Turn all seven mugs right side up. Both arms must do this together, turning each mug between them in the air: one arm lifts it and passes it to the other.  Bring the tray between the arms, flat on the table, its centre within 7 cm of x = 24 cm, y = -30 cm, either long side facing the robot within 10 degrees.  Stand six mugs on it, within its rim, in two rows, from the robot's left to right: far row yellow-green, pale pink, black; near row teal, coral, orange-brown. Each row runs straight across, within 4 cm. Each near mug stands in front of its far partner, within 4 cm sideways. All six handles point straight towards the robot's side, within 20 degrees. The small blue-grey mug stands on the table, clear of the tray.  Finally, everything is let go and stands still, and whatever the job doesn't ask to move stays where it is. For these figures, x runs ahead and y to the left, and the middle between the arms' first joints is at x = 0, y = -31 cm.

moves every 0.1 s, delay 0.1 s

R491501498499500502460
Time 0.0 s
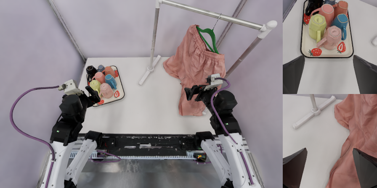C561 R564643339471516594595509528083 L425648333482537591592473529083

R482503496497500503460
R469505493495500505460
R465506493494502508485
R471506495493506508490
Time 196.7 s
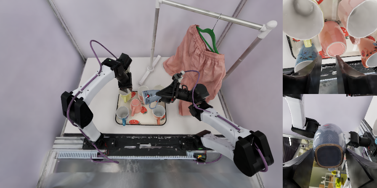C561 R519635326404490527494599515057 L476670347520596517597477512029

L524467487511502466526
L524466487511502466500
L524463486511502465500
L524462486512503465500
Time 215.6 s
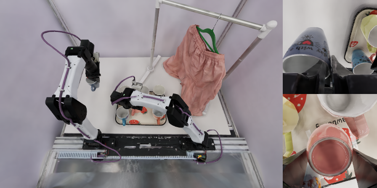C561 R482688338519578559595499470076 L428658359496597523599500516009

R498499500
hold
hold
hold
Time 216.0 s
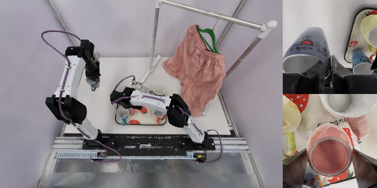C561 R481687339519578560595500470076 L428658359496597524599500516009

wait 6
L500508501499500500492
L501515502497500500492
L501529505494501500492
L501544506490502500492
L501548505488502500492
L501550505489502500492
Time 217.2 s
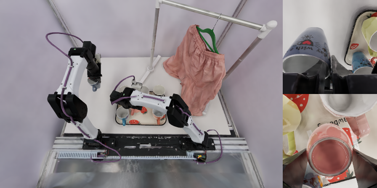C561 R481687338519578560595500470076 L428664361496598519599501516009

L501548504491503500492
L501547503492503500492
L501549500494503500492
L500551499496502500492
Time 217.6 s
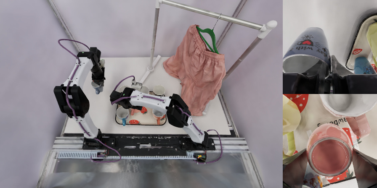C561 R481687338519578559595500470076 L428677363496599511599503515009

L500542496498502500492
L500535498
L500531500
L500528498
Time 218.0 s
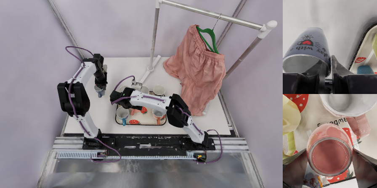C561 R481687338519578559595500470076 L428689363496599509599503515009

L500527495
L500524494497502500492
L500522494497502500492
L500517493497502500492
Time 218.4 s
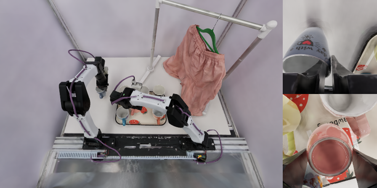C561 R481687338519578559595500470076 L429695364496599511599502515009

L500513491497502500492
L499509490497502500492
L499508490496502500492
L499507489496502500492
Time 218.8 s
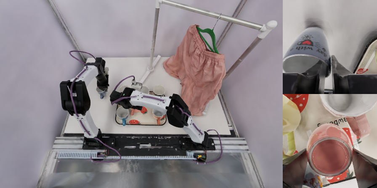C561 R481687338519578559595500470076 L429697365496599512599502515009

L500507489496502500492
L500506490496502500492
L500503493
L500501496
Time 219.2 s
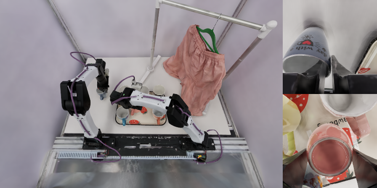C561 R481687338519578559595500470076 L428698363496599509599503513009

L500500497
L501500497499500500516
L501500498499499500516
L500500499500499500515
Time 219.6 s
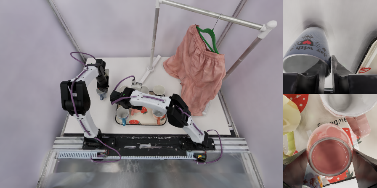C561 R481687338519578559595500470076 L428698363496600509599503512016

hold
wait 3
L500488499
L500477500
L502462499501500499500
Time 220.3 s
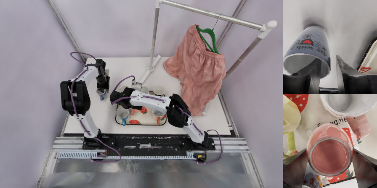C561 R481687338519578559595500470076 L428698362496600508599503512024

L503448502503501498500
L503451502504501498500
R500494501 L509458495505502494500
R500488500 L515467488505504490500
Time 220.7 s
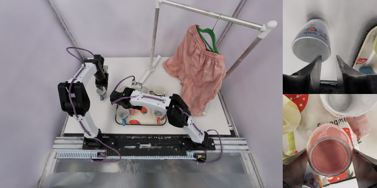C561 R481687338519578559595500470076 L429689363497600509599502512024

R500473500 L522471483506506485500
R500460501 L527472480507508482500
R502461500 L525477482506508483500
R508461496501499502490 L526478483507509482500
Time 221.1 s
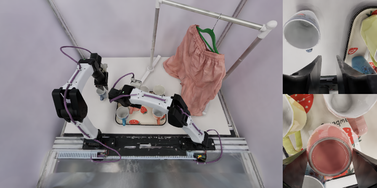C561 R480679339517578560595503470076 L434681358509599515599490509024

R514462493503499504490 L527478484508510482500
R515463492504499506490 L525481484507509483500
R517450491507499515490 L528475485510510480536
R516440491511499523490 L532472485512511478536
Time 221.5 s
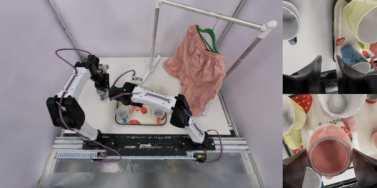C561 R483673338516578561595503470076 L440676352524595518597475501029

R516442491512498528490 L535470483513512475526
R512444493513497532490 L537467483514512474500
R507456496511495533490 L538465484515513473500
R503468498509494533490 L539465484515513472500
